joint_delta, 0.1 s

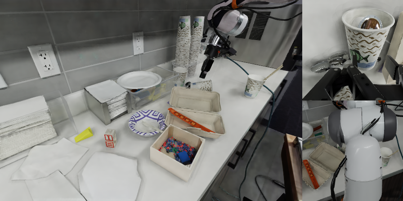R joints -33 28 -4 -96 27 112 -71, 554 -301 100, 10 42 -90, -37 86 36, 50. Camera 376 502 430, 46 -71 -54, -84 -55 0

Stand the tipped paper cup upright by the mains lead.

R499514504515501499503501
